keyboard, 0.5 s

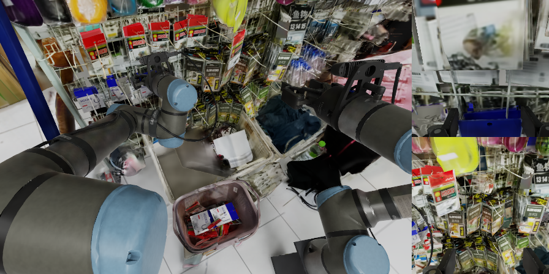R 260 353 393, -20 43 88, 98 0 22, 75. L -171 549 614, -48 43 76, 85 5 52, 69. Camera 1229, 8 84 54, 100 -9 0

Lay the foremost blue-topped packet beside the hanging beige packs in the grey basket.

R> x1 L> d26 f1 s40 k3 e1 j2 x17
